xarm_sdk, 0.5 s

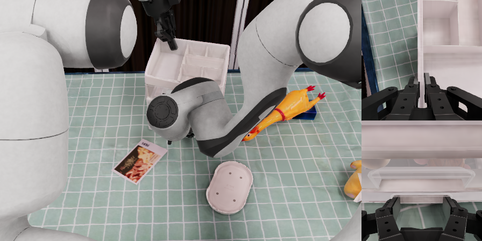R 526 58 25, 56 -10 -82, -18 -98 0, 55. L 697 90 227, -6 -34 -94, -98 17 0, 5. Camera -159 37 795, 69 2 -72, 4 -100 1
right.set_servo_cartesian([526.4, 57.9, 24.6, 179.9, -34.9, -10.1])
right.set_gripper_position(554)
left.set_servo_cartesian([696.9, 90.5, 226.6, 179.7, -20.0, -100.0])
left.set_gripper_position(47)

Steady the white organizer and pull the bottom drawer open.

right.set_servo_cartesian([527.0, 58.6, 23.1, 179.7, -35.0, -10.1])
right.set_gripper_position(846)
left.set_servo_cartesian([696.5, 90.7, 227.3, 179.6, -20.1, -100.1])
left.set_gripper_position(1)
